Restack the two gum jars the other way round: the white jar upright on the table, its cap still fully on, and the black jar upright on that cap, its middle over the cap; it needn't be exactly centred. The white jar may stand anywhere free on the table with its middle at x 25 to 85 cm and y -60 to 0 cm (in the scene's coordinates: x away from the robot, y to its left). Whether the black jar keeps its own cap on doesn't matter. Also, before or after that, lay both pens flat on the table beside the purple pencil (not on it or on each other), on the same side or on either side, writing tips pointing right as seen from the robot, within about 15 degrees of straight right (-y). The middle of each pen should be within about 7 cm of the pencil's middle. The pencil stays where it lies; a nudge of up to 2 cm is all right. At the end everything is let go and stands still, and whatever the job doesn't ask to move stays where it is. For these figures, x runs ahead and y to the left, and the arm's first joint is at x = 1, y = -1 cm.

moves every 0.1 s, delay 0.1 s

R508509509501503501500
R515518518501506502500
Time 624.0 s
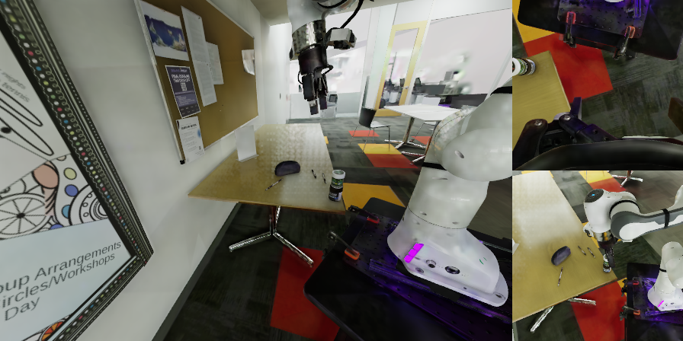C527 R545525386519597485443498418090e625456320

R523526527502509502500
R528530532503510503500
R530531533504510503500
R523523525504507503500
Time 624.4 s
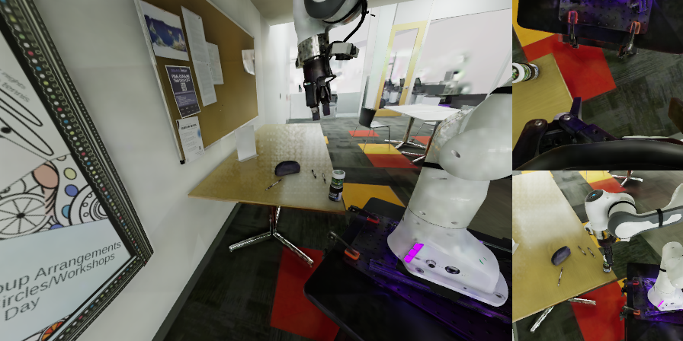C527 R551532393517597483437498423090e625455320

R523523524504507503500
R524523526505507503500
R528526529505508503500
R525522524504507502500
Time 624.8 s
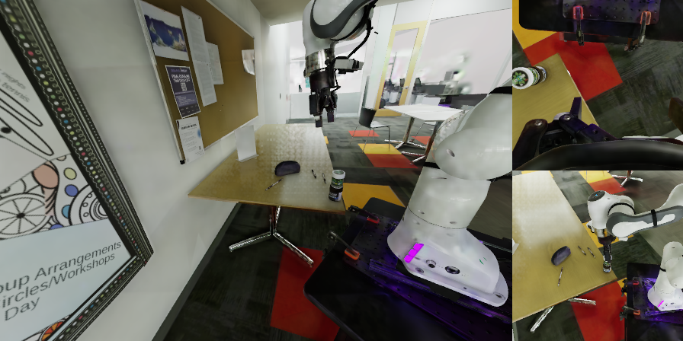C527 R557539401513598484430498428090e625456320

R525523524504507502500
R525524527505507502500
R527527530505508502500
R523523525504507502500
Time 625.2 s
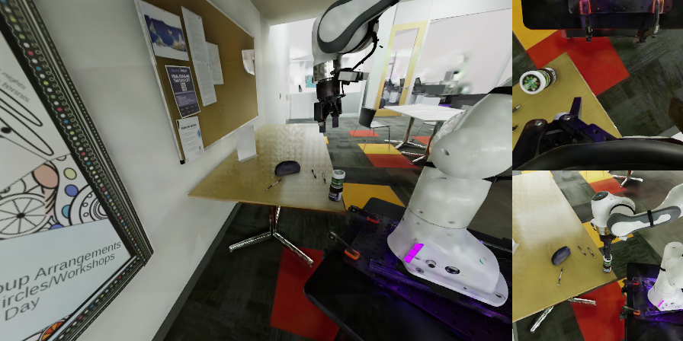C527 R563546407510598485424498435090e625455320

R523524526504507502500
R524526528504507502500
R527529532504508501500
R523524526503506501500
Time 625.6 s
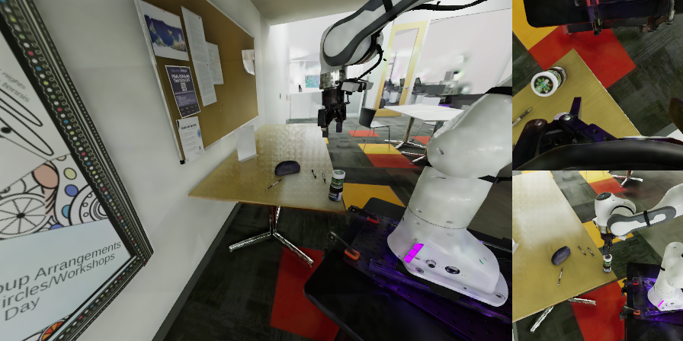C527 R570553415507599487419498441090e623455321

R523525527503507501500
R524525529504507501500
R528528532504508501500
R524524526504506500500
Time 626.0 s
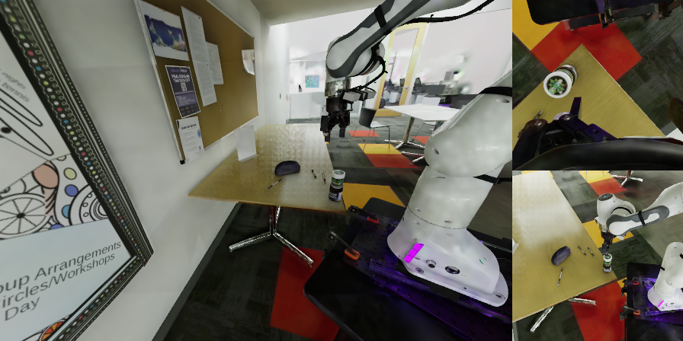C527 R576560422504599489414498448090e621454325

R524526526504506500500
R524527527504507500500
R527531530504508500500
R523526525503507500500
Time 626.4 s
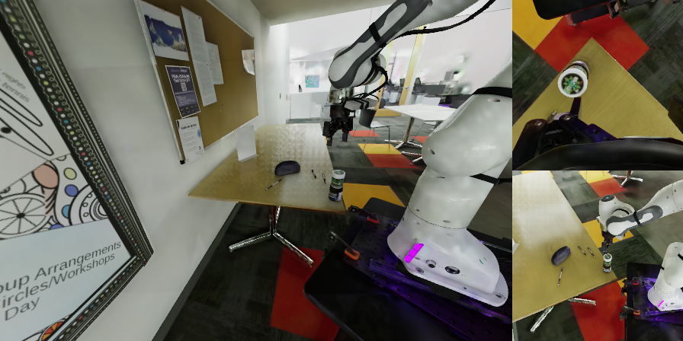C527 R582568429502600492411498455090e618453330

R523529524503507500500
R522531525504507500500
R523535527504508500500
R519529521503507500500
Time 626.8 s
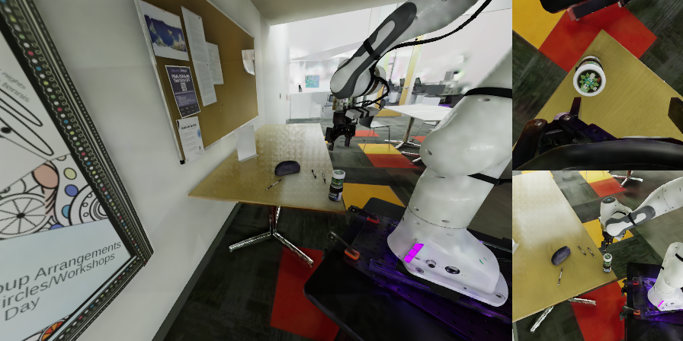C527 R588576436501600495407499463090e615453337

R516530517503507500500
R511528515503507501500
R509527513503507501500
R508525510502506501500
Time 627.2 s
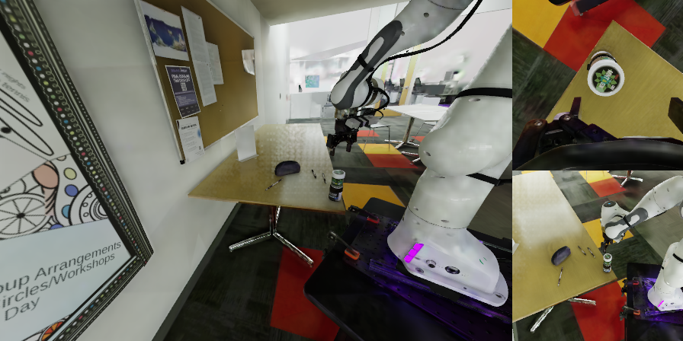C527 R593585440501600497405500468090e611453345

R507519508502505501500
R505516506502505501500
R504513504502504501500
R503512503501503501500
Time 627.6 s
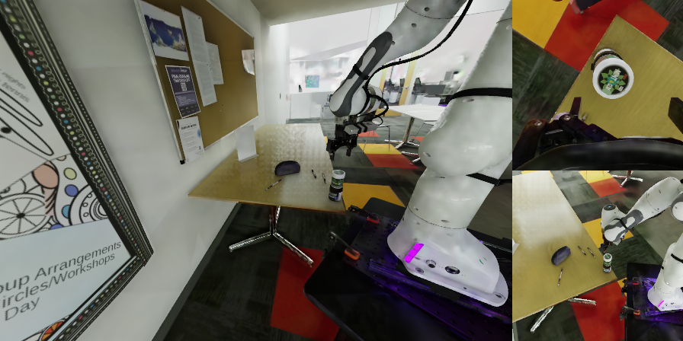C527 R594591442501600498404501472090e609453350

R502511502501503502500
R502511503501503502500
R503511503502503501500
R503510502
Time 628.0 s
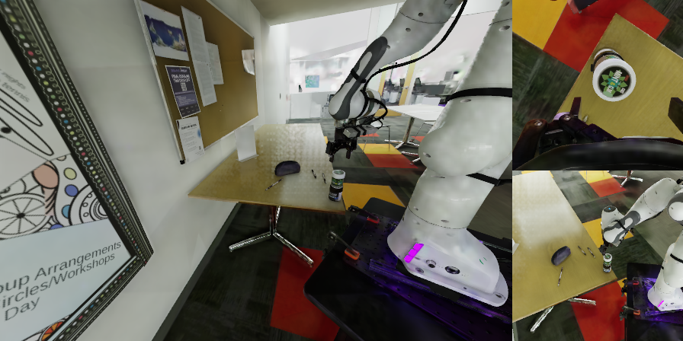C527 R594594443501600498403500474090e607454353

R503507501
R502504501
R502501501
R502500502
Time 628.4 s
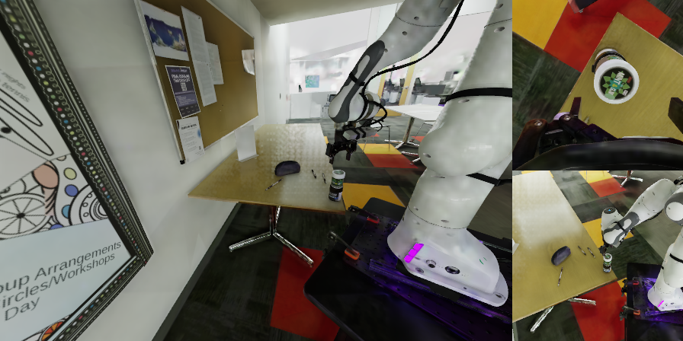C527 R595596443501600498403501474090e607454354

R501500501
R501500501
hold
hold
